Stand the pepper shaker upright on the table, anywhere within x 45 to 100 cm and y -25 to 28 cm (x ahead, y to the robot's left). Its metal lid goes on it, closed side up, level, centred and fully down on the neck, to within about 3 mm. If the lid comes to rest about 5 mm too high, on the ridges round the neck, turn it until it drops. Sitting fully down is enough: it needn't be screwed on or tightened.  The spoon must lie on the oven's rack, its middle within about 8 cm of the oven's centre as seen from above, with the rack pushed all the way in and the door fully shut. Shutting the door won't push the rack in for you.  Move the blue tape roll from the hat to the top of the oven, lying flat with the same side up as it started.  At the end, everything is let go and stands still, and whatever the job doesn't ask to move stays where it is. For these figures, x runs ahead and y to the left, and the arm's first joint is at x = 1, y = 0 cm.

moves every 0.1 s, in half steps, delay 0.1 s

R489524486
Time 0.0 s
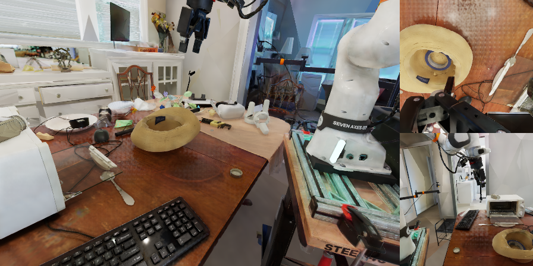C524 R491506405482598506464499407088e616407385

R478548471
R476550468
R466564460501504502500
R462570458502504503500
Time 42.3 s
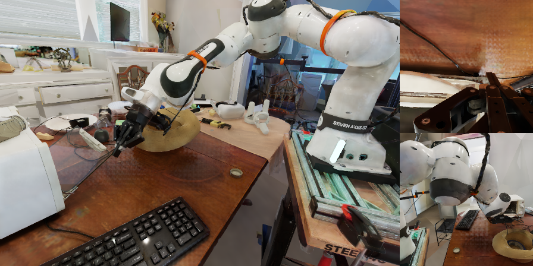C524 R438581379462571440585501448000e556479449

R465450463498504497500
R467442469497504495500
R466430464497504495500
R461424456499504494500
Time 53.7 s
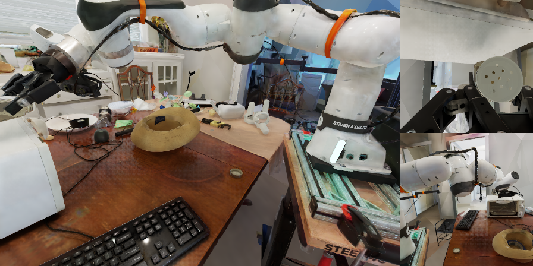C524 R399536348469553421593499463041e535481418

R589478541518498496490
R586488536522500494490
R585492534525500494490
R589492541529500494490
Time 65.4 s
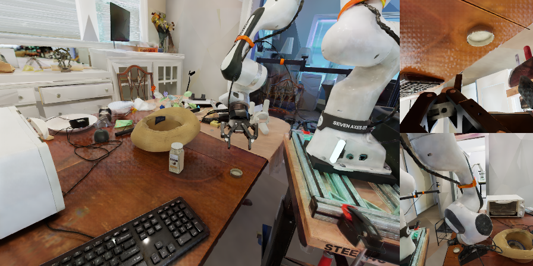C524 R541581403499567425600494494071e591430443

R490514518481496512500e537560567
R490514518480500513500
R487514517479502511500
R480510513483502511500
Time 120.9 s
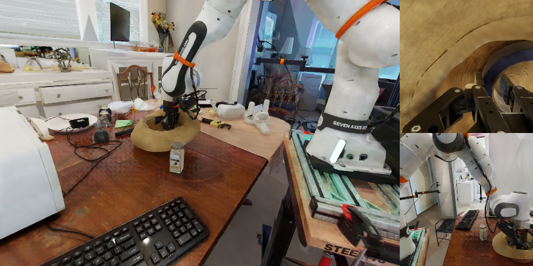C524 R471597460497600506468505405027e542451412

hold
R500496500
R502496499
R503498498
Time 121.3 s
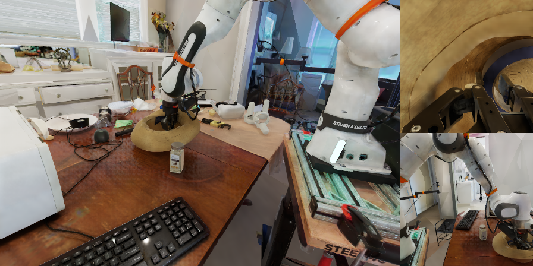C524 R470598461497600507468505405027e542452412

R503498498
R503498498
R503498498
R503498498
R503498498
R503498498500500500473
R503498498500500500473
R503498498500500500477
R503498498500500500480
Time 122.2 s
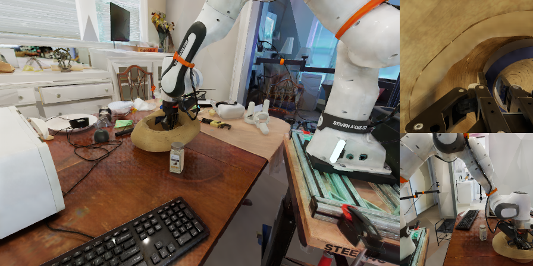C524 R470598461497600507468505405020e542452412

R503498498500500500480
R503498498500500500480
R503498498
R503498498
R503498498
R503498498
R503498498
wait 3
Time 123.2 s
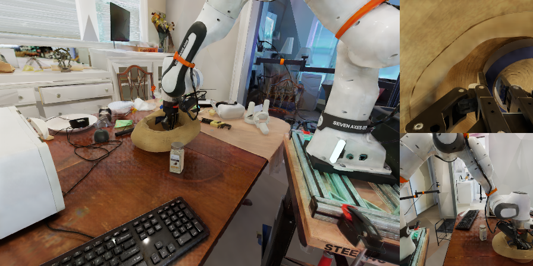C524 R470598461497600507468505405020e542451412

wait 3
R495484508
R494470513
R490456518
R493444523
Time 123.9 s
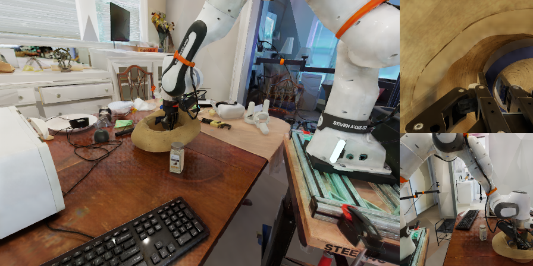C524 R470597461496600507468505405020e542451412

R497436525
R499430529
R501418525
R502410522
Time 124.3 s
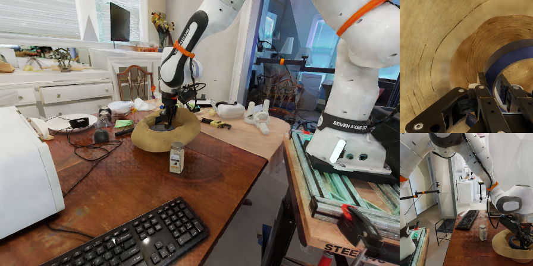C524 R468587463495600507468505405020e545446412

R505396516
R509388511501498494490
R512382504503498493490
R513380499503500493490
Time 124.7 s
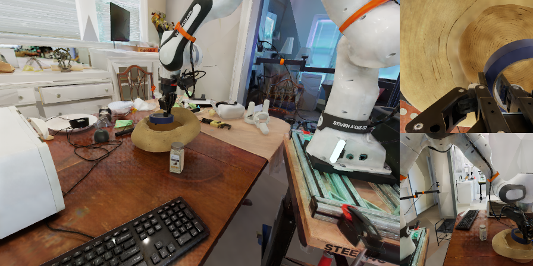C524 R466573465494600506468503405020e550439411

R500400474504500495490
R490420454
R483442442505502497490
R478460434506502499490
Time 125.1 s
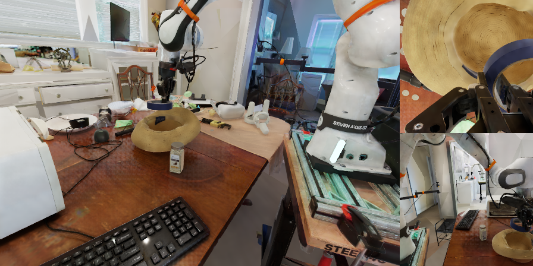C524 R464558460493600505471503404020e556431407

R474470431506504499490
R470474432507504500490
R478480457507504500490
R475478456507504500490
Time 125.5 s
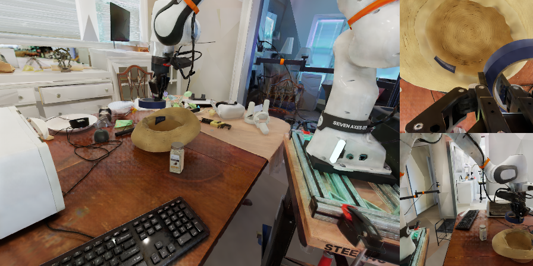C524 R459554447491599505472503404020e557428402

R472476454507504503490
R465474444507504503490
R471478457507504503490
R466478453508504505490
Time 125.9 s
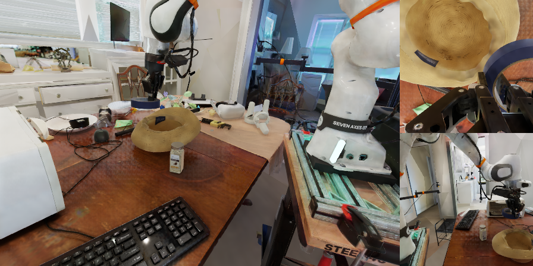C524 R455551438490599506473503404020e558427399

R461476449508504505490
R456474440508504505490
R463478455508504505490
R459476453508504505490
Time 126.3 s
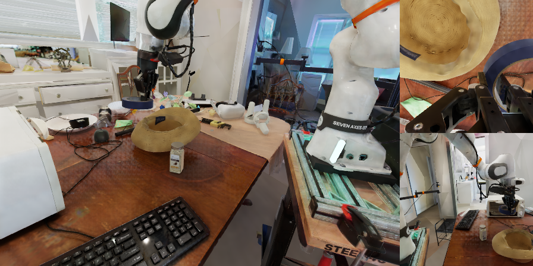C524 R450549428487599506474503404020e558426395

R453476451508504505490
R446474444509504506490
R451478460508504505490
R448480454506504506490
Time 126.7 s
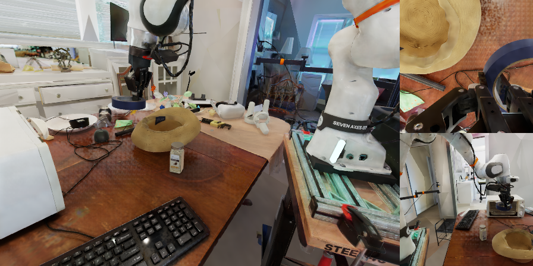C524 R446546417485599507475503403020e558426392

R444482452506504506490
R437482445509504506490
R444486459508504505490
R441490454508504505490
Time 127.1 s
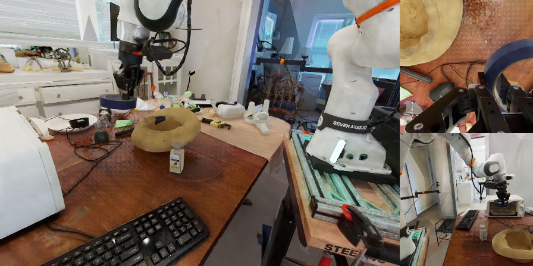C524 R441543408482598507476503403020e558426389

R436494453508504505490
R430496444509506504490
R437500459508506502490
R437502455508506502490
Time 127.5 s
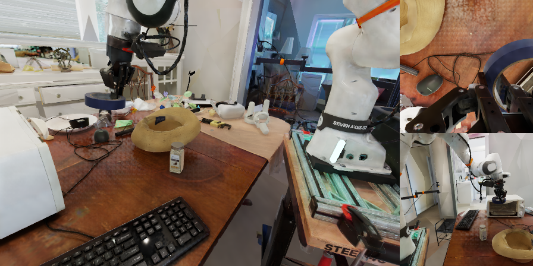C524 R436540398479597508476502403020e557427386

R434502451508504502490
R428500444508504502490
R439502458508506502490
R436504453508506502490
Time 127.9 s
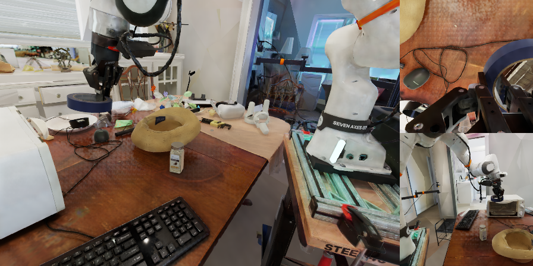C524 R430539388477597508477502403020e554430383

R432504451508506502490
R426504442509506504490
R435504456508506502490
R433506452508506502490
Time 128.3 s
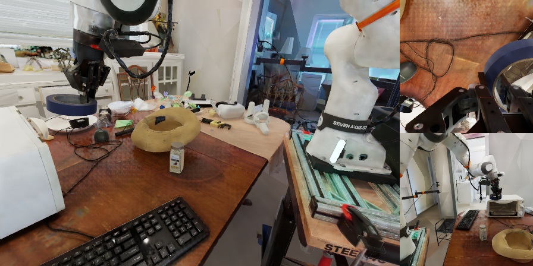C524 R424539378475596508478502402020e551434380

R431508449508504502490
R424506441509504504490
R435508456509506504490
R433508452509506504490
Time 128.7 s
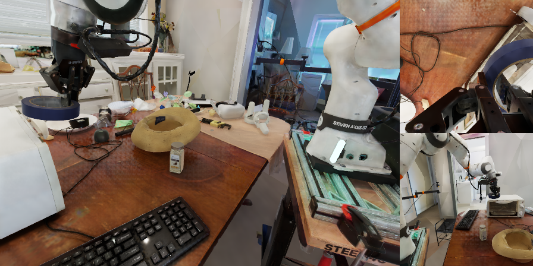C524 R418538368473596508479503402020e548439376

R430508447509506504490
R424506439509506504490
R434506454509506504490
R434516458508506505490
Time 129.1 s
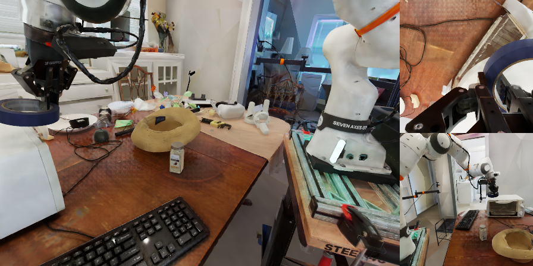C524 R412538359472596509480503402020e544445372

R438524468508506505490
R438528472508506505490
R443526476509508504490
R452522483509508504490
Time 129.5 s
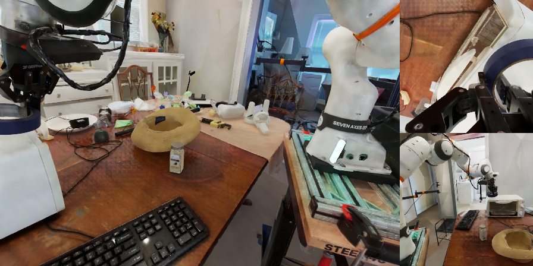C524 R406540352470595509480503402020e541453370

R459522490509508504490
R464522499507506503490
R469524503507506503490
R471524506507508503490
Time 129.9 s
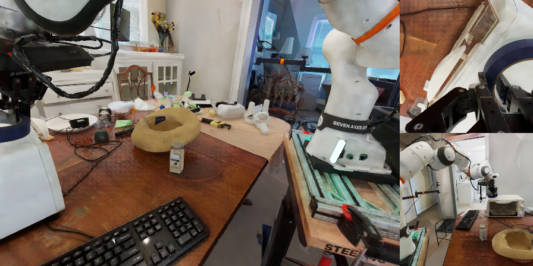C524 R403543349470595509480504402020e538459369

R472524508507508503490
R472522508507508503490
R475520509506508501490
R477516509506508501490
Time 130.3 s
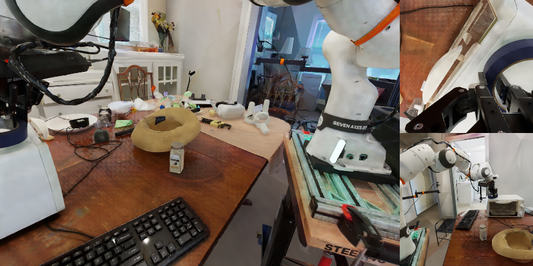C524 R402546348469595510480504402020e537463368

R479510511506508501490
R481508512506508501490
R483506511506508501490
R486506511506508501490
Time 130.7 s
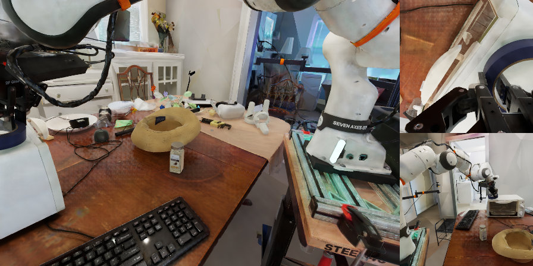C524 R401546348469595510480504402020e536465368

R486506511506508501490
R484502508505506504490
R482496504505502504490
R483496503
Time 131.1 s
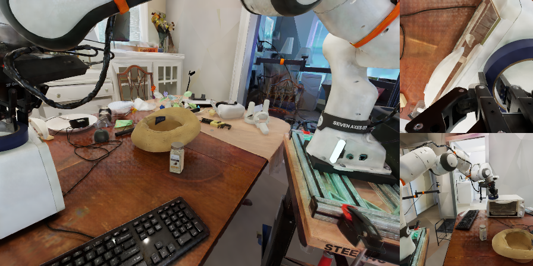C524 R401548349471595512478506403020e536467368

R485496502
R487496501
R488496500
R491496501
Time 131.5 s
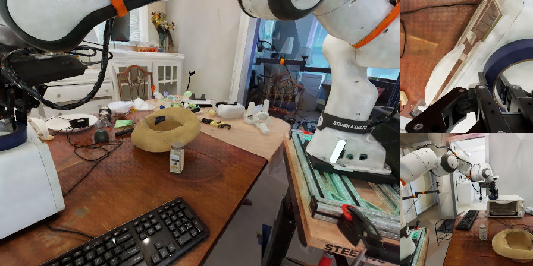C524 R400548350470595514477507403020e535469368

R494496499
R496496498
R499496498
R499496498
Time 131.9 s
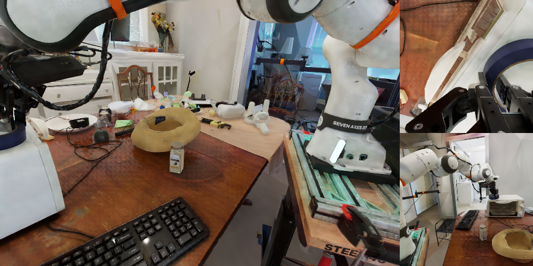C524 R399548350470594514477507403020e535470368

R501496497
R501496497
R501496497
R501496497
R501496497
R501496497
R501496497
R501496497498500501518
R502496499498500501518
R503496498500500500518
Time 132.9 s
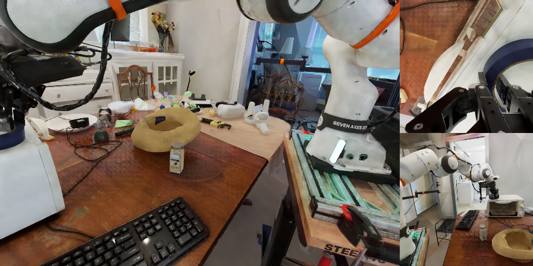C524 R398547350469594514477506403024e535470368

R507498500499500498510
R507500500
R507500500
R507498500
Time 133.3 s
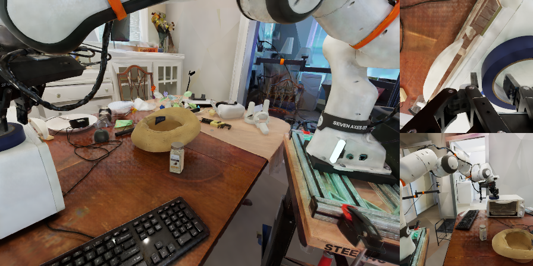C524 R398547350468594513477506403038e535470368

R506498501
R504496500
R504496500
R503498498
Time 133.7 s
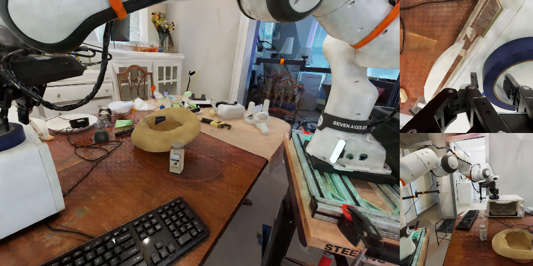C524 R398547350469594513477506403038e535469368

hold
hold
hold
hold
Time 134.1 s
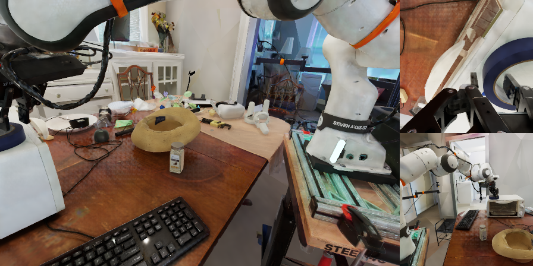C524 R399547350469594513477506403038e535468368

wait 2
R500478500
R500458500
R500436500
R506422501
R518418503501500497518
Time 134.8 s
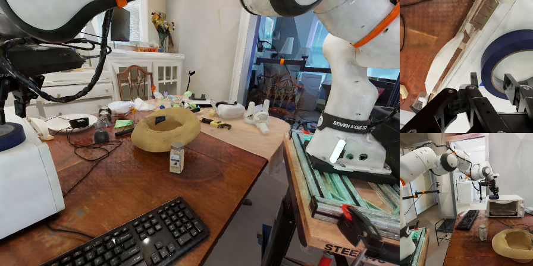C524 R398542350468594513477505403038e536466369

R528420504502500496518
R537432507501498494531
R544442510503498493522
R546448514503498493529
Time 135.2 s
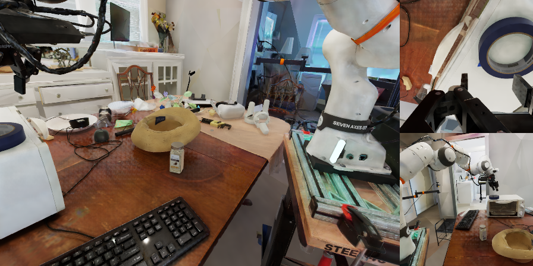C524 R400529349467594512476504403063e538459369

R549452514504498495521
R539466514504498495513
R529482513505498497500
R516494511505498497500
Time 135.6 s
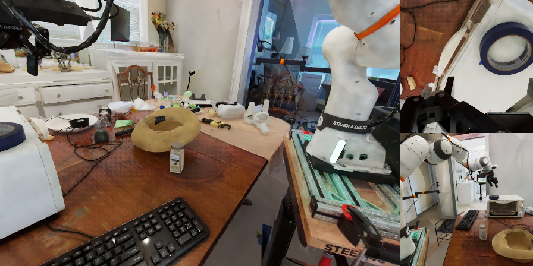C524 R405522350468594511476503403088e542450369

R509502511506498499500
R502504511506498499500
R501502509506498499500
R498498508504498500500
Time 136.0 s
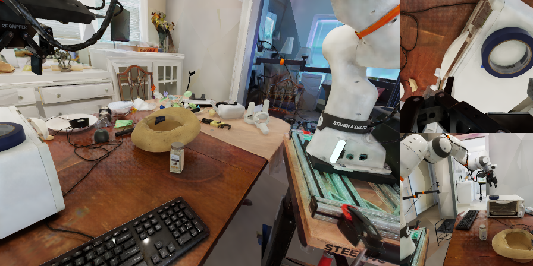C524 R406522350469594512476504403088e543448369

R497496507
R499498506
R499498506
R499498503
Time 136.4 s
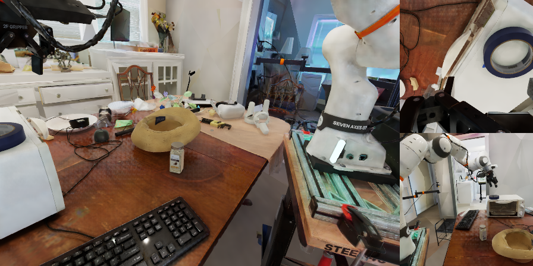C524 R406522351469594513477505403088e543448369

hold
hold
hold
hold
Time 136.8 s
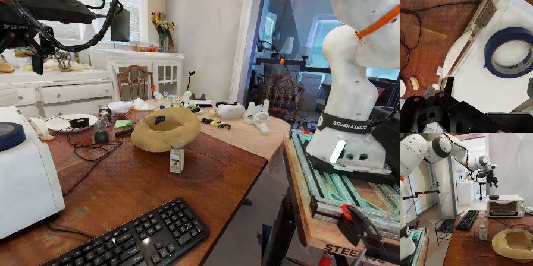C524 R406522351469594513477506403088e543448369

hold
hold
hold
hold
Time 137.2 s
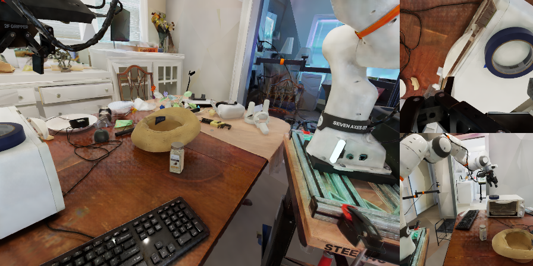C524 R407522351469594513477506403088e543448370

hold
hold
hold
hold
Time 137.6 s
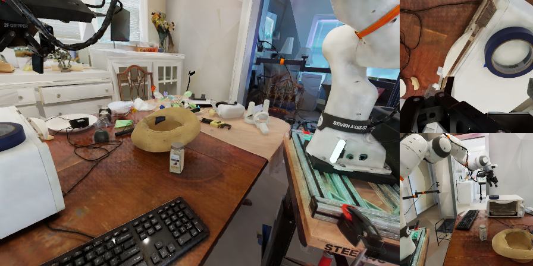C524 R406522351469594513477506403088e543448370

done
